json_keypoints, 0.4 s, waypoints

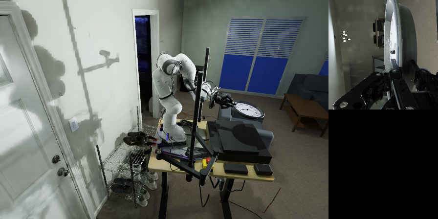R -517 -69 363, -92 34 -19, 17 -7 -98, 21. Camera -85 1192 1012, 9 -86 -50, -99 -11 1
{"arm": {"points": [-406.0, -109.3, 385.6, -520.3, -67.4, 383.6, -513.2, -70.2, 343.3]}}

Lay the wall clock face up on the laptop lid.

{"arm": {"points": [-391.7, -105.2, 319.1, -499.0, -56.1, 295.2, -494.0, -58.5, 276.0]}}
